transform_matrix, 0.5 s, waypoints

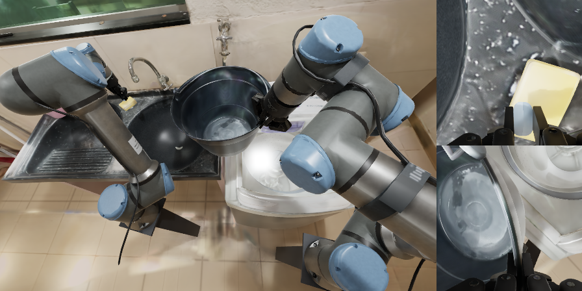R 315 -79 343, 13 30 -95, -51 -80 -32, 6. L 557 733 81, 0 0 -100, 12 99 0, 17. Camera -25 -95 819, 44 23 -87, 25 -96 -13
right matrix: 0.848 -0.514 0.127 0.315 -0.527 -0.797 0.295 -0.079 -0.050 -0.318 -0.947 0.343; gripper: 0.006
left matrix: -0.993 0.122 0.003 0.557 0.122 0.993 -0.002 0.733 -0.003 -0.002 -1.000 0.081; gripper: 0.017

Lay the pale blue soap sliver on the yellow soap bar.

right matrix: 0.848 -0.514 0.130 0.315 -0.528 -0.795 0.298 -0.079 -0.050 -0.321 -0.946 0.343; gripper: 0.000
left matrix: -0.993 0.119 0.000 0.566 0.119 0.993 -0.003 0.752 0.000 -0.003 -1.000 0.053; gripper: 0.000
